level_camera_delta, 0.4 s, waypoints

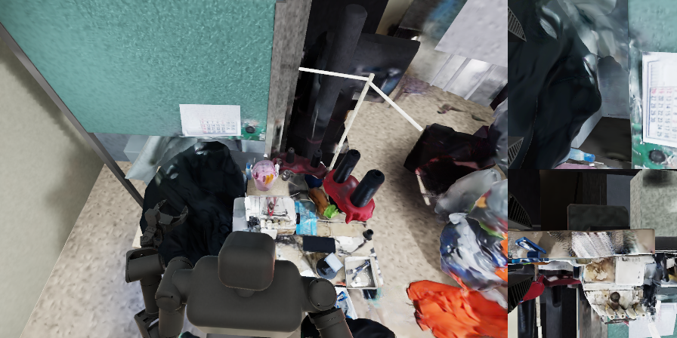R 291 1241 179, -22 -1 98, 1 -100 -1, 50. L -335 1044 522, 30 26 92, 95 0 -31, 94. Camera 1232, 1 83 56, 100 -1 0

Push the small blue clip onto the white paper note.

R499504497499500500477
